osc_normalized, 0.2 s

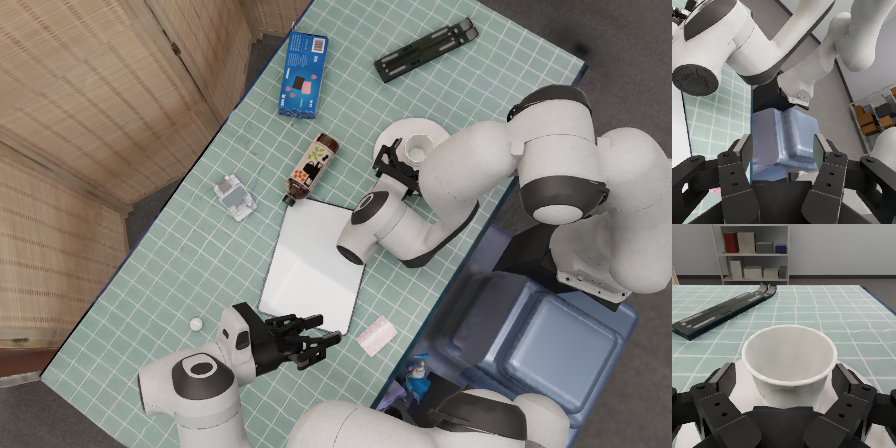R 452 -225 55, 3 -94 -34, -100 -2 -1, 85. L 402 237 308, -55 -71 -44, -70 11 70, 55. Camera 388 215 1371, 10 -14 -99, -84 -55 0

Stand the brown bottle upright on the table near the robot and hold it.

[0.000, 0.036, 0.175, 0.000, 0.000, 0.000, -0.99, -0.002, -0.015, 0.000, 0.074, -0.128, -0.084, -0.29]
